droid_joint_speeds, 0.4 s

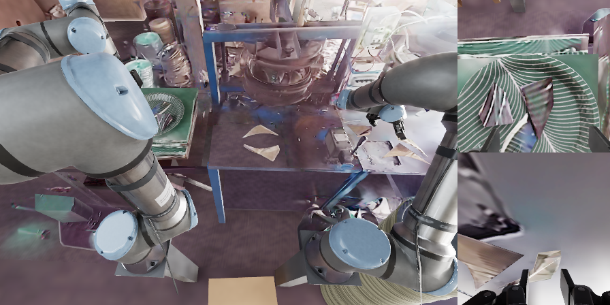R joints -105 -129 -96 -48 49 275, 529 -775 4, -21 -63 -75, 95 -32 0, 35. L joints -62 -89 -99 -82 90 209, 483 418 263, 0 -1 -100, 2 100 -1, 87. Camera -130 -6 760, 58 5 -81, 4 -100 -3

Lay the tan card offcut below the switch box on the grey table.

[0.16, 0.51, -0.39, 0.04, 0.01, -0.61, 0.59, 0.00, 0.00, 0.00, 0.00, 0.00, 0.00, 0.00]
